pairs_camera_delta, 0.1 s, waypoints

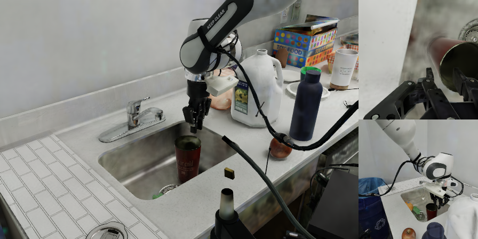R 56 28 1067, -3 92 40, -57 31 -76, 32. Camera 550, 0 -88 -47

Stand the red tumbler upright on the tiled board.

position x=-4 y=+21 z=+12 rotation rx=+0.9 ry=-0.6 rz=+0.5 grip=-1
